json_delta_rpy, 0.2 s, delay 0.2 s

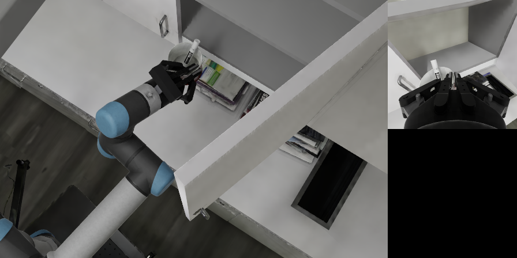R 680 110 665, 88 -9 -46, -18 -97 -16, 7. Camera 360 -188 1927, 16 15 -98, 68 -73 0

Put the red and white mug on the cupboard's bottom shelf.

{"arm": {"position": {"x": 42.6, "y": 5.1, "z": -3.0}, "grip": 0.00}}
